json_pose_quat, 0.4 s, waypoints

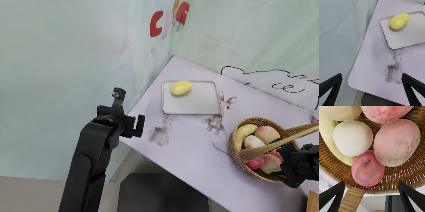R 299 -359 111, 17 27 -95, -87 -41 -27, 88. L 433 133 210, 69 -18 -71, -25 -97 0, 99. Base. Camera 218 24 648, 50 0 -87, 0 -100 0
{"right": {"position": [0.299, -0.359, 0.111], "rotation": [0.160, -0.840, 0.518, 0.000], "gripper": 0.088}, "left": {"position": [0.433, 0.133, 0.210], "rotation": [0.047, 0.916, -0.119, 0.380], "gripper": 0.099}, "base": [0.000, 0.000, 0.000]}

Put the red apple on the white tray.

{"right": {"position": [0.313, -0.344, 0.067], "rotation": [0.175, -0.823, 0.538, 0.049], "gripper": 0.089}, "left": {"position": [0.433, 0.133, 0.209]}}
